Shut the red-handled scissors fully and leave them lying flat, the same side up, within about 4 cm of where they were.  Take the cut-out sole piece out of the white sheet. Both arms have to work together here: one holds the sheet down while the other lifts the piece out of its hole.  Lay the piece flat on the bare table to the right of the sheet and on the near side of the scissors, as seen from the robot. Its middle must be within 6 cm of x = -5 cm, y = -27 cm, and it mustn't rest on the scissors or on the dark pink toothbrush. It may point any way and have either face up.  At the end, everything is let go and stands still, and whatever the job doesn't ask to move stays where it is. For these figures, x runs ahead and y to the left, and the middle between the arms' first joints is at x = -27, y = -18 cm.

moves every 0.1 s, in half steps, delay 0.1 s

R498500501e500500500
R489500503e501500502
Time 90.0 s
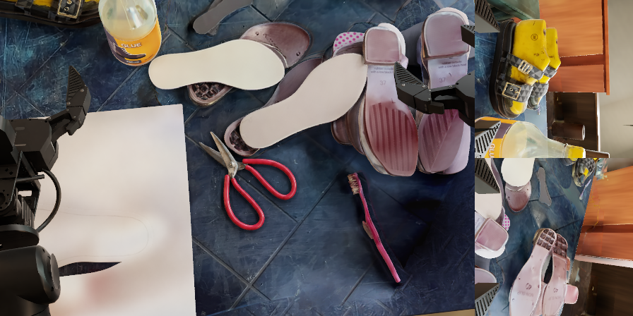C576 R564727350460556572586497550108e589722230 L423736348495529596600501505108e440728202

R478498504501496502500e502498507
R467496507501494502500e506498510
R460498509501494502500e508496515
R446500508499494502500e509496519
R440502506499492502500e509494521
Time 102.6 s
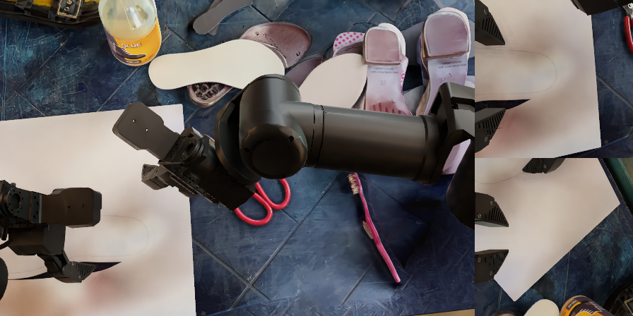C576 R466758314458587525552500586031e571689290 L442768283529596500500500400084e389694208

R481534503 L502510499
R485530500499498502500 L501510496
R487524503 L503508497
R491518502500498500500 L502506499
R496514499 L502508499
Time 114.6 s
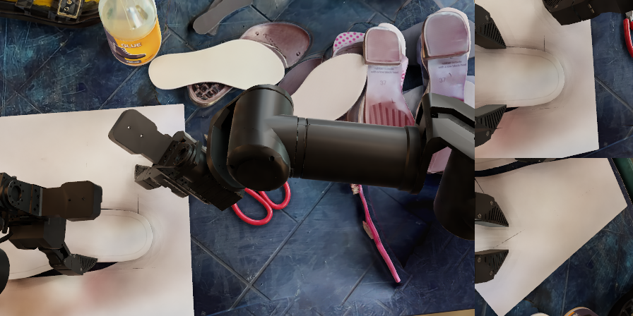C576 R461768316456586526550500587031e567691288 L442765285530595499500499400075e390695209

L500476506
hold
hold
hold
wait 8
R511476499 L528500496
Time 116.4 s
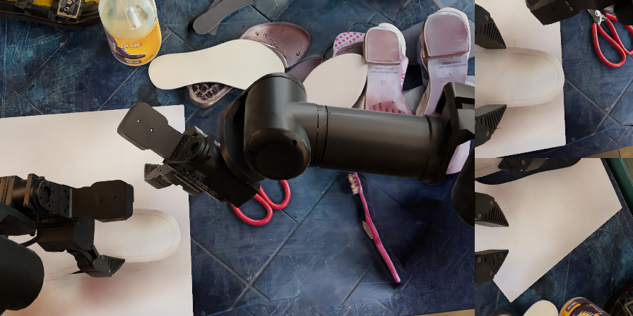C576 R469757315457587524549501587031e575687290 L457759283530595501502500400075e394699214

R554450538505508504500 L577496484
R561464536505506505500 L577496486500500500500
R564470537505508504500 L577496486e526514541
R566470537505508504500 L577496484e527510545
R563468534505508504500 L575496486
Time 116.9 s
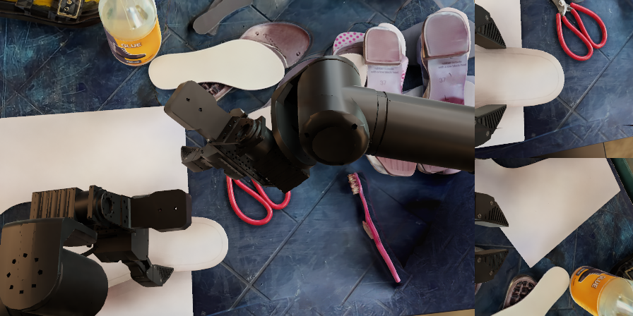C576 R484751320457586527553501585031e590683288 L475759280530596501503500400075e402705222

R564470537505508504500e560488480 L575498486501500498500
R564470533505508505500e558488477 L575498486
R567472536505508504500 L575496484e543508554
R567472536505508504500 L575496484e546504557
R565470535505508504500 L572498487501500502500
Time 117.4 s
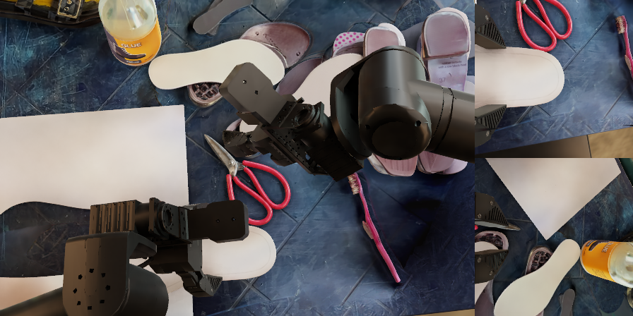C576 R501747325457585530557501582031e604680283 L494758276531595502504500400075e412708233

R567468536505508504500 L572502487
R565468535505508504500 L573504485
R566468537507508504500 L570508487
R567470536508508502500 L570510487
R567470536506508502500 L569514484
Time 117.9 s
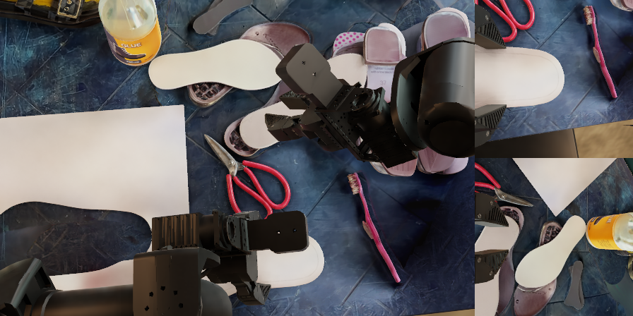C576 R515743330457584533561501579031e616674277 L510758274530595503505501400075e426711242

R565470535505508504500 L570518480
R569468536507508504500 L571518483
R569470534506508502500 L569518482
R540476526506504502500 L541514489
R532476526506504502500 L514522494
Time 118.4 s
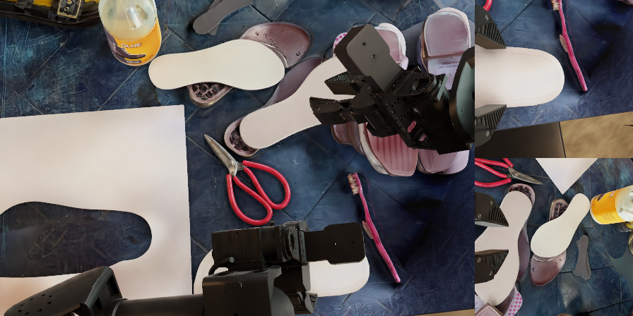C576 R531739335457583536565501576031e626666269 L527761271530595502505501400075e443717240

R535476522506504502500 L504528499
R542476527506506502500 L505528495
R533478524506504502500 L505522497
R525480522506504502500 L504516499
R521480521506504502500 L504514499
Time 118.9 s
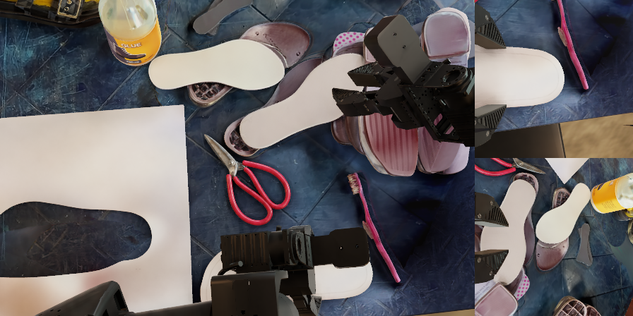C576 R539737337458583537567501574031e629663265 L528767270530596502505501400075e445720236

R518480518 L504510499
R508482515 L502512499
R502484515 L502514501
R498484514 L501516498
R498484514 L498514499
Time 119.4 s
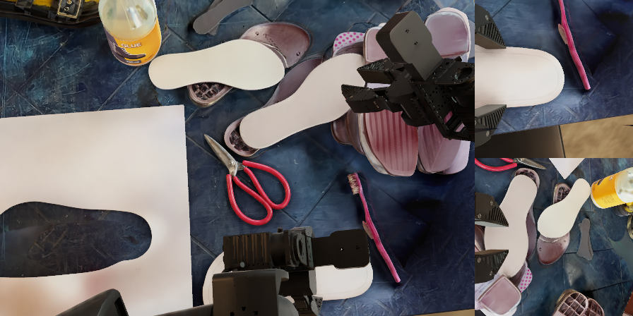C576 R542737338458582538568501573031e631661264 L529770270530595502505501400075e446721233

R499484512 L498510499
R499484512 L500504500
R499488510
R500492506
R501496504
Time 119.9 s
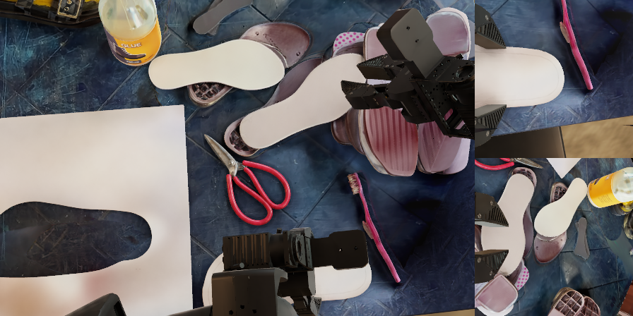C576 R542735339458582539568500573031e631661264 L529772270530595502505500400075e446722232

hold
hold
hold
L500500500500500500517
L500500500500500500517
L484458499501500498514
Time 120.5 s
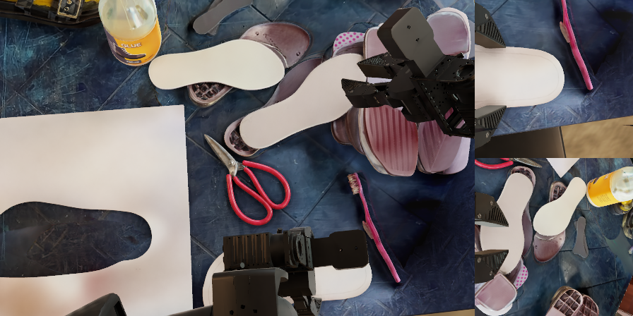C576 R542735340458581540568499573031e631661264 L529772270530595502505500400085e444721233

L469418498499500498506
L452402507503500488500
L440406506505502481500
L432410499503500476500
L434408498503500474500
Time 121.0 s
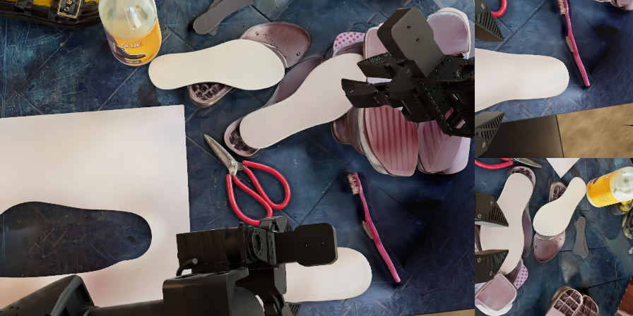C576 R542735340458581540568500573031e631661264 L518753269538593501504500400091e433717237

L461444499502498484500e445488480
L487478503502498494500e476488504
L499496502
hold
hold
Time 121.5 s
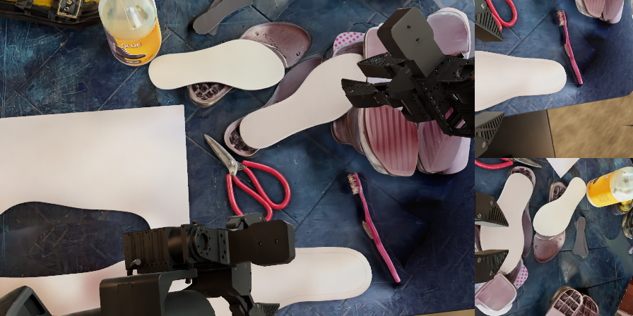C576 R542735340458581540568500573031e631661264 L512744269546589502504500400091e423715233

hold
hold
hold
hold
hold
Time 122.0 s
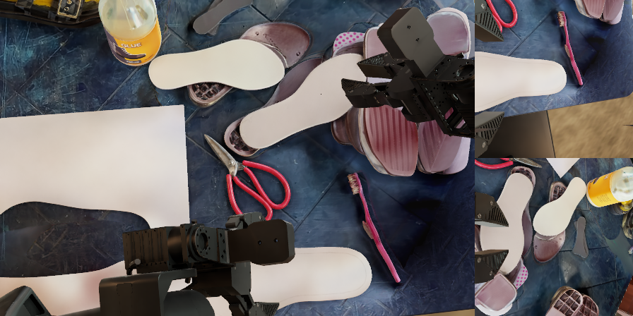C576 R542735340458581540568500573031e631661264 L512744269546589502504500400091e423715233

hold
hold
hold
hold
hold
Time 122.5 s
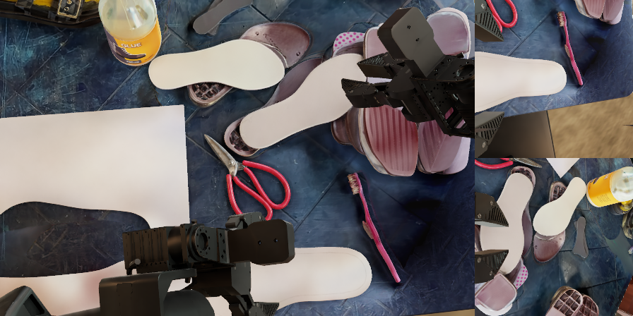C576 R542735340458581540568500573031e631661264 L512744269546589502504500400091e423715233

done
